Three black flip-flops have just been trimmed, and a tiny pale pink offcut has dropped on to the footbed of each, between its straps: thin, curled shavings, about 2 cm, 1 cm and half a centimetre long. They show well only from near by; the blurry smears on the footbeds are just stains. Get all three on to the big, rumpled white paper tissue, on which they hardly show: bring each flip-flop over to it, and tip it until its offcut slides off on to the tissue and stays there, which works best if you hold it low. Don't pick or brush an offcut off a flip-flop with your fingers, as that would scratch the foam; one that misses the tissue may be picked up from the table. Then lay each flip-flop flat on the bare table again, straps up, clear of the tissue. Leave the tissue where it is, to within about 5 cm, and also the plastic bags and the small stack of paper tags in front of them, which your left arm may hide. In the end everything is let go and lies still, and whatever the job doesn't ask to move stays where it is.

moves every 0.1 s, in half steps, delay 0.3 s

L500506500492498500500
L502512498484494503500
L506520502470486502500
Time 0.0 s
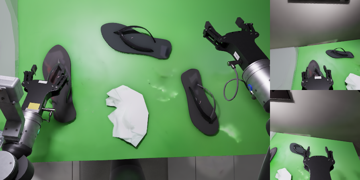C585 R564611291488560579599502513070e578603165 L454641268511557581599500486071e433590136

L512532499456482502500
L514526505456482500500
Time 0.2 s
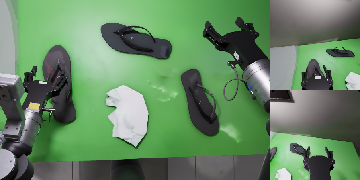C585 R564611291488560579599502513070e578603165 L453643267509562578599501488071e434591138

L514524509458482498500
L508518510470486498500
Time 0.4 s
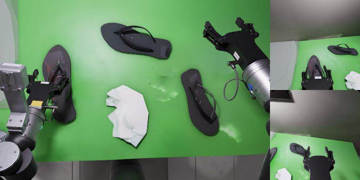C585 R564611291488560579599502513070e578603165 L453648266502576566600501495071e440595143

L509508512484492497500e467512556
L498504504492498500500
